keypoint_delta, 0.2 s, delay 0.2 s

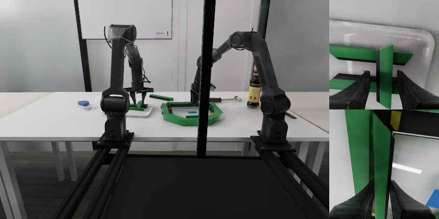R 156 338 1110, -20 97 12, 12 15 -98, 22. L -143 339 1128, 1 99 12, 100 0 -5, 38. Camera 386, 0 32 95, 100 1 0

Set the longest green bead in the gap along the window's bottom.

R498507511511504482504498510 L500500500505500500496500500
